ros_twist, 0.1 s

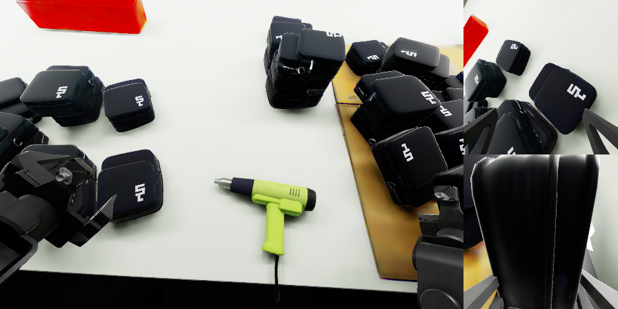R 307 -455 122, 46 -82 -33, -30 -50 81, 67. L 351 273 218, 77 -4 -64, -50 -67 -55, 95. Base. Camera 218 26 547, 50 0 -87, 1 -100 0

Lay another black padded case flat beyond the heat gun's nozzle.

right_twist: {linear: {x: 0.003, y: 0.003, z: 0.023}, angular: {x: -0.05, y: -0.03, z: 0.01}}
right_gripper: {position: 0.042}
left_twist: {linear: {x: 0.000, y: 0.000, z: 0.000}, angular: {x: 0.00, y: 0.00, z: 0.00}}
left_gripper: {position: 0.096}
cmd_vel: {linear: {x: 0.000, y: 0.000}, angular: {z: 0.00}}
